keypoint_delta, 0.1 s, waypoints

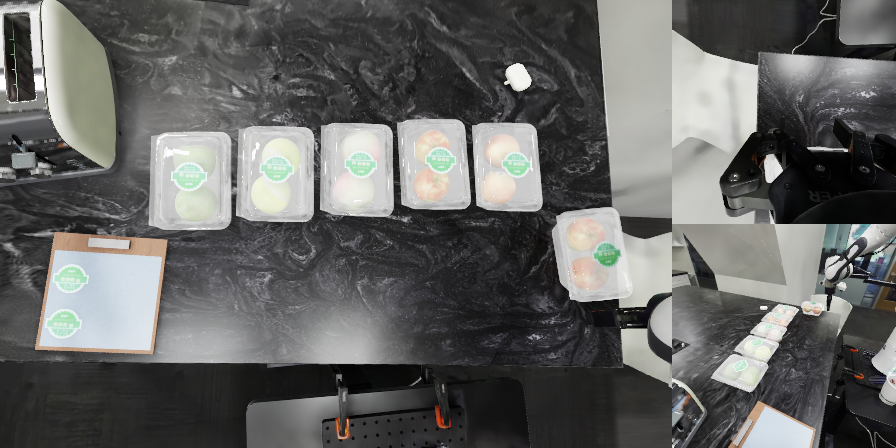R 585 638 -92, 2 99 -16, -100 2 -2, 68. Camera 700, 11 99 13, 99 -11 0

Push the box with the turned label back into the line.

R495511553503502510495499497
